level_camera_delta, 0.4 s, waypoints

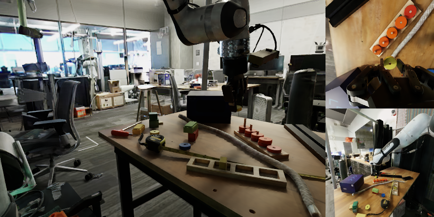R 244 144 655, 13 99 11, -69 17 -70, 36. Camera 257, -1 21 98, 100 3 0

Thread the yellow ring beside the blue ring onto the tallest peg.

R539533521500498501464
